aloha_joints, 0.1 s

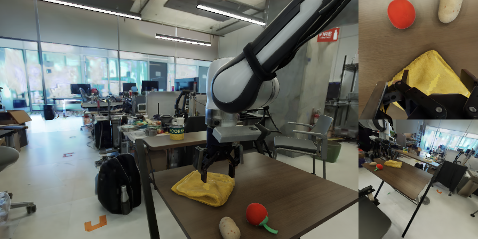R joints 21 54 -2 -83 2 136 24, 666 240 77, -3 0 -100, 10 100 -1, 90. Camera 275 550 345, 90 -41 -17, -41 -91 2
[0.374, 0.939, -0.041, -1.453, 0.026, 2.370, 0.427, 1.00]

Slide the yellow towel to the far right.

[0.383, 1.029, -0.048, -1.409, 0.034, 2.441, 0.453, 1.00]
